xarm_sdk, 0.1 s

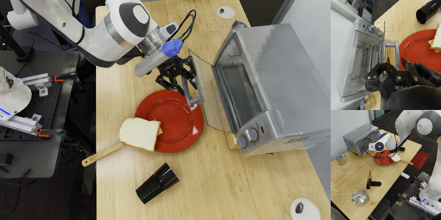R 667 -55 153, 60 -46 -65, -77 -13 -62, 46. Camera 580 -418 747, 1 44 -90, 100 -2 0
arm.set_servo_cartesian([666.6, -54.6, 153.4, -136.5, -25.9, -102.7])
arm.set_gripper_position(442)

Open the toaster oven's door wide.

arm.set_servo_cartesian([634.8, -52.6, 117.0, -130.5, -21.7, -104.5])
arm.set_gripper_position(443)
